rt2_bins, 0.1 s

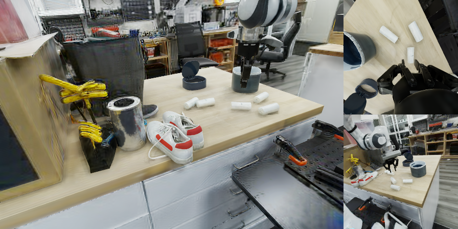R 466 12 110, 1 0 -100, -77 63 -1, 39. Camera -93 570 383, 82 -33 -48, -41 -91 -7

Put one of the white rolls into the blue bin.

0 127 130 125 128 129 130 21
